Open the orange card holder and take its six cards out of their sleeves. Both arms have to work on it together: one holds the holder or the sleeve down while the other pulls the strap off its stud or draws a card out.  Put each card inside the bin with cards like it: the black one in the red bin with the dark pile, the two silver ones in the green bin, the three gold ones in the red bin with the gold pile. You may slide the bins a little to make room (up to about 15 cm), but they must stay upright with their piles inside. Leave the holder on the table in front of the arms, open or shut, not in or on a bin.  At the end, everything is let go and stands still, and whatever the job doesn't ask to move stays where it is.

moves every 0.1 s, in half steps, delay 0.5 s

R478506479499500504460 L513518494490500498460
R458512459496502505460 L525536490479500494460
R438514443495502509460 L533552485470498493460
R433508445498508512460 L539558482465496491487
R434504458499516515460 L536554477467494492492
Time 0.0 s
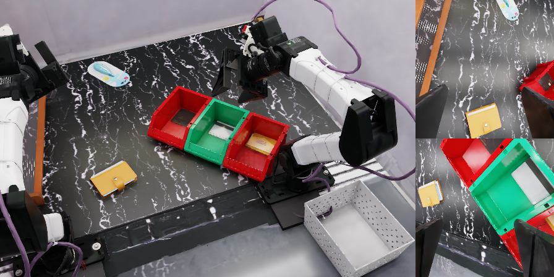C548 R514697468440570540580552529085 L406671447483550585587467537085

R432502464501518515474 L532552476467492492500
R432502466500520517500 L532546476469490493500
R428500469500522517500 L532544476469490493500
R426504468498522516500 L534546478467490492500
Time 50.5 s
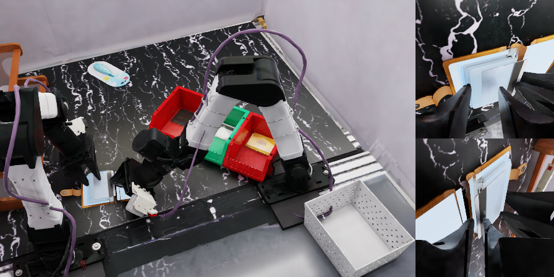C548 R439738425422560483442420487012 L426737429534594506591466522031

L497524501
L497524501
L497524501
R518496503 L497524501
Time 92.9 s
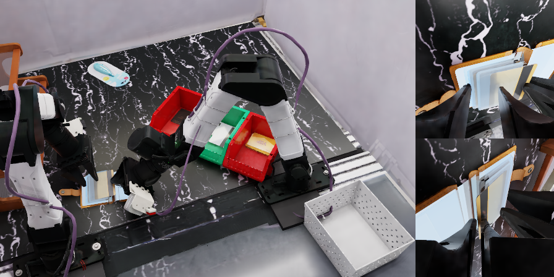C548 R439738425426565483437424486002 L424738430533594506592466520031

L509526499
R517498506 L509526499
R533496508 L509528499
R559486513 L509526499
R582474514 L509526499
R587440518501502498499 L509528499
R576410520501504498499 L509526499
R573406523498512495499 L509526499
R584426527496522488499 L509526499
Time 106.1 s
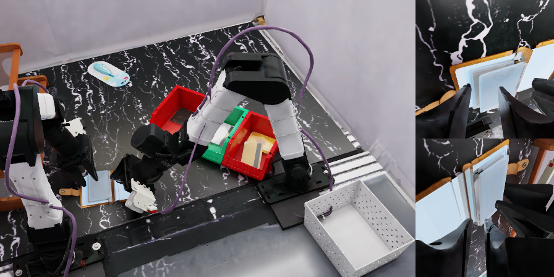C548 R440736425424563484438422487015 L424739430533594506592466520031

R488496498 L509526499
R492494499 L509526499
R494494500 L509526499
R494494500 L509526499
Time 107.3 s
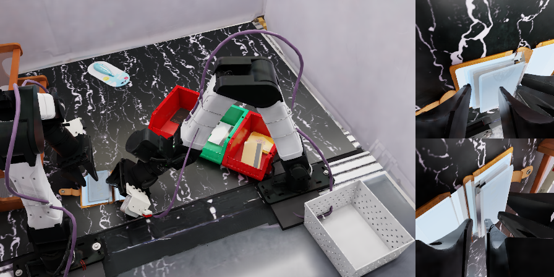C548 R437738425424562484439422487015 L424739430533594506592466520031

R498500499500498500495 L509526499
R498500499500498500494 L509526499
R500500500500498500495 L509526499
R500500500500498500495 L509526499
R498496499499498502495 L509526499
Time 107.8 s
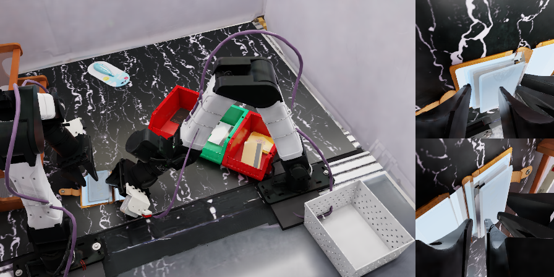C548 R437738425423562484439422487015 L424739430533594506592466520031

R504496500 L509526499
R511496500 L509526499
R517496500 L509526499
R521496501499498502506 L509526499
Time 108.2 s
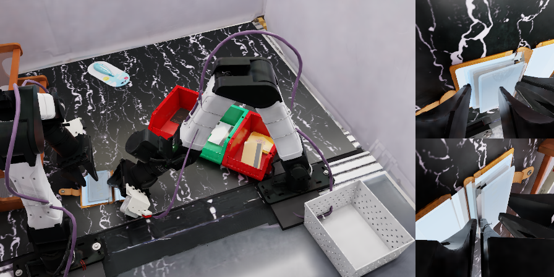C548 R437739424424563484439422487004 L424739430533594506592466520031

R527496502 L509526499
R527496502 L509526499
R525498501 L509526499
R523496500 L509526499
R523496502 L509526499
R523496502 L509526499
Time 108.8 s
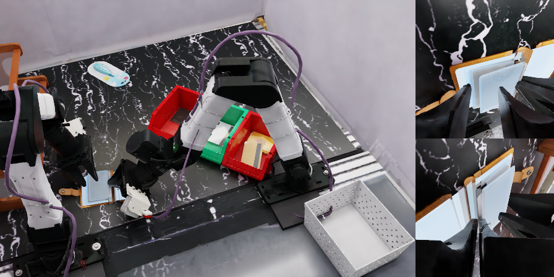C548 R437739425423562484440421487003 L424739430533594506592466520031

R523496502 L509526499
R521496501 L509526499
R512498502501500498506 L509526499
R503498503 L509526499
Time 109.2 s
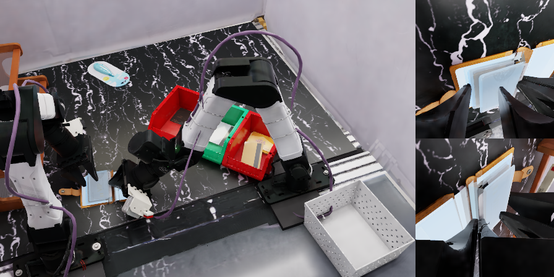C548 R437739425422561484440421487002 L424739430533594506592466520031

R500502504 L509526499
R500504504 L509526499
L509526499
L509526499
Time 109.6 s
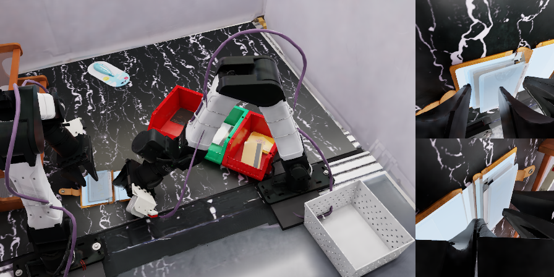C548 R440738424423561483440421487000 L424739430533594506592466520031

L509526499
L509526499
R509484503501500498515 L509526499
R519466505501500498515 L509526499
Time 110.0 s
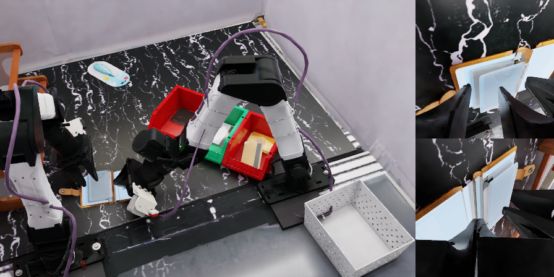C548 R440738425423562483440421487000 L424739430533594506592466520031

R531448507501500496512 L509526499
R535436509 L509526499
R518466503 L509526499
R507504498500500494500 L509526499
R498536495499498491500 L509526499
R496538494499498491500 L509526499
R490538492499498491500 L509526499
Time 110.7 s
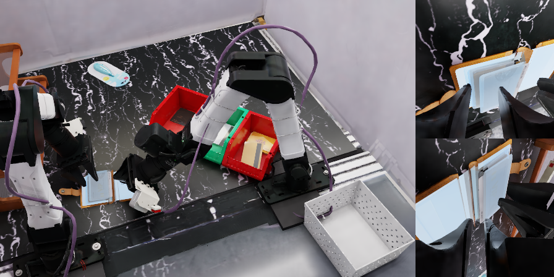C548 R443731426423561484440421487015 L424739430533594506592466520031

R486532493 L509526499
R480526490 L509526499
R474524490 L509526499
R472518490 L509526499
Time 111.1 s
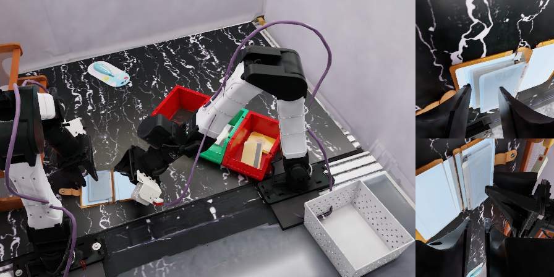C548 R444729426423562484440421487015 L424739430533594506592466520031

R474510490 L509526499
R478506490 L509526499
R478500490 L509526499
R478500490 L509526499
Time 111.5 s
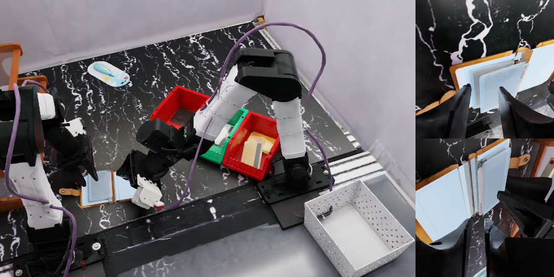C548 R444733426425564484437424487015 L424739430533594506592466520031

R478500490 L509526499
R478500490 L509526499
R482500491 L509526499
R489500494 L509526499
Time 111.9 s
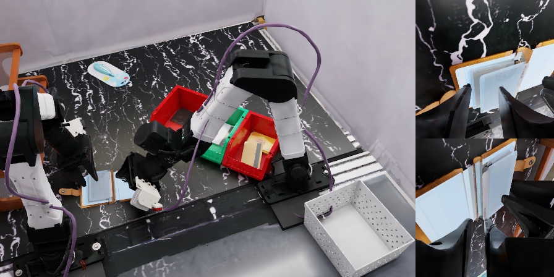C548 R443734426426565484436424487015 L424739430533594506592466520031

R496498494 L509526499
R498498495 L509526499
L509526499
L509526499
L509526499
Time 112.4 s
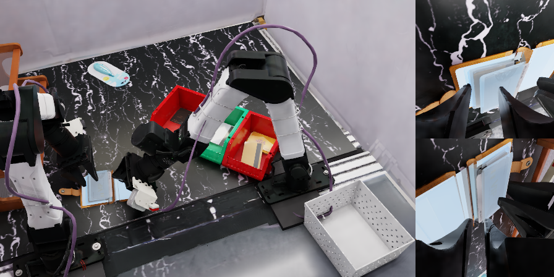C548 R441735426425564484437423487015 L424739430533594506592466520031

L509526499
L509526499
L509526499
L509526499
